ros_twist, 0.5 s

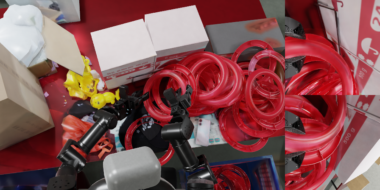R 565 -267 214, 82 -23 -52, 16 -79 59, 40. L 593 -52 74, 66 -57 -49, -38 -81 44, 40. Camera 79 -40 1384, 35 0 -94, 0 -100 0

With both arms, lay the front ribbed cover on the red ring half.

right_twist: {linear: {x: -0.038, y: 0.014, z: -0.008}, angular: {x: 0.11, y: 0.06, z: 0.01}}
right_gripper: {position: 0.000}
left_twist: {linear: {x: -0.049, y: 0.029, z: 0.015}, angular: {x: 0.12, y: 0.06, z: 0.02}}
left_gripper: {position: 0.000}
